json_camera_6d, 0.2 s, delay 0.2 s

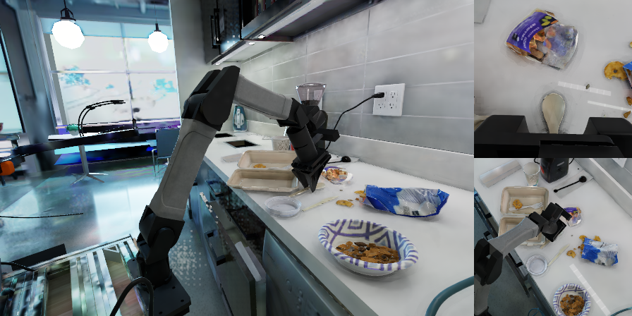R 223 91 732, 47 76 44, 50 18 -85, 25. Camera 283, -4 -97 -23
{"arm": {"position": [0.223, 0.091, 0.732], "rotation": [0.725, -0.621, 0.298, 0.500, 0.177, -0.848], "gripper": 0.025}}

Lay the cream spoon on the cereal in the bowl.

{"arm": {"position": [0.231, 0.075, 0.722], "rotation": [0.710, -0.653, 0.264, 0.485, 0.182, -0.855], "gripper": 0.000}}
